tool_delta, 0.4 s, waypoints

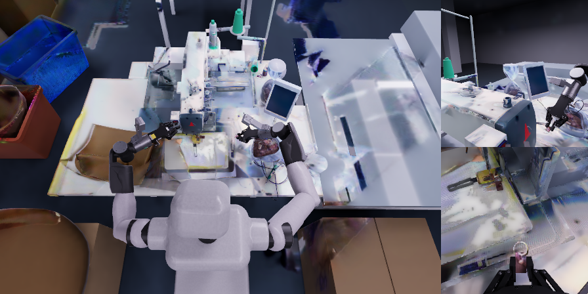R 116 1147 651, -70 66 25, 35 1 94, 15. L -193 977 608, 82 9 57, 57 0 -82, 19. Camera 1208, 1 89 45, 100 -1 0

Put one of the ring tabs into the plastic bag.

R418511346499491499485 L500500500500500500501
